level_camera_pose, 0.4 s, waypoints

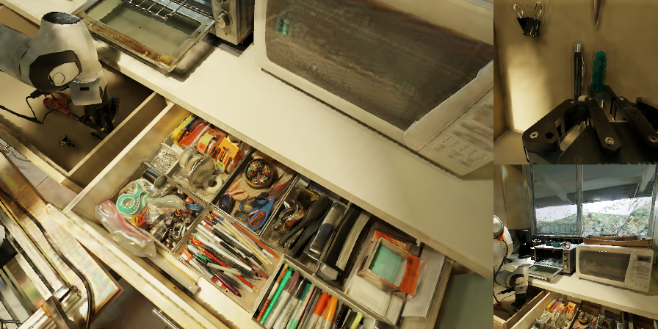R -444 701 485, -14 98 -16, 47 21 86, 19. Camera 757, 0 89 45, 100 0 0
R389675371486598484547521586019

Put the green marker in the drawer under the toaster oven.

R389677373486598485546520586000
